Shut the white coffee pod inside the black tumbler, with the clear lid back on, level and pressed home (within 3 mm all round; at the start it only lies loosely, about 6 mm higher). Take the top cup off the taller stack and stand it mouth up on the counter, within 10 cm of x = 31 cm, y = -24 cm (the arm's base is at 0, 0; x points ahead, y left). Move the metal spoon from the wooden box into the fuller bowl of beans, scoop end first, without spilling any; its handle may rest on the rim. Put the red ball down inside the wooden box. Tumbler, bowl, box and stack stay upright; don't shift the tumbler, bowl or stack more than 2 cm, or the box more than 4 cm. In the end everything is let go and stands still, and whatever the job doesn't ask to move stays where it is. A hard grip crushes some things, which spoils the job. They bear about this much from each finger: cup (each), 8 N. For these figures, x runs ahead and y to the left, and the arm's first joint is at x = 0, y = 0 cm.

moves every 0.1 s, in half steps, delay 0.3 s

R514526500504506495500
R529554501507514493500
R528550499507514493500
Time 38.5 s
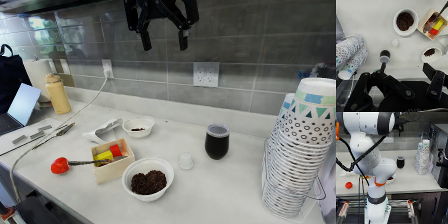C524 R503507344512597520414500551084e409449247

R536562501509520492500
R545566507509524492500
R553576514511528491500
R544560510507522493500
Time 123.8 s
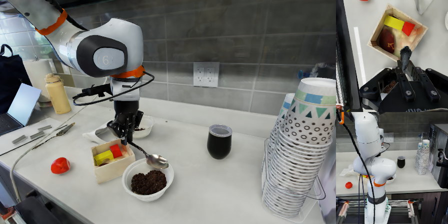C524 R467577364485599502556506583018e424440284

R537516521492558495490
R536514523492558495490
R536514523494556494490
R536514523494556494490
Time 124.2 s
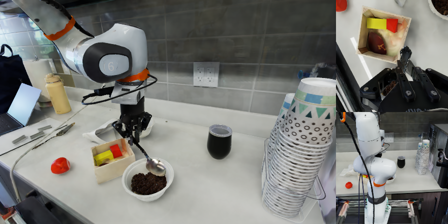C524 R472580366489599506577505564018e427440287

R534516521494556494490
R532518520494556494490
R529520520497554495490
R520522516496538498490
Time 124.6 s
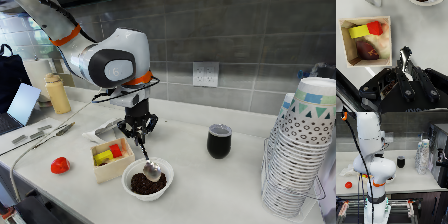C524 R477582369494600508592502540018e430441291

R512524511497524499490
R508524509496512500490
R505522508496506500490
R504522507496504500490
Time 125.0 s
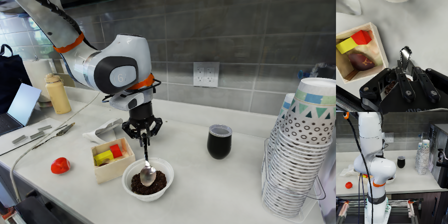C524 R480585370499600509598500518018e434441293

R504520507496504500490
R504518507496504500490
R503512505496504500490
R503508505496504500490
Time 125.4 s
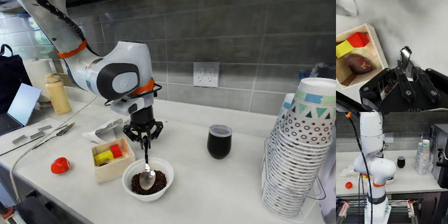C524 R480588371499600509599500515018e437442296

R505502504494502499516
R505502504494502499516
R505502504496502500516
R503502505496502500509
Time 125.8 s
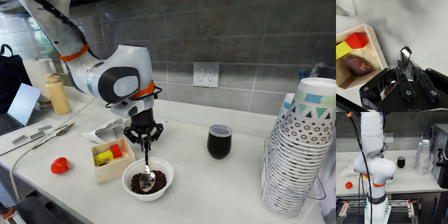C524 R480590371499600510599500514018e439442297

R503502505
hold
hold
hold
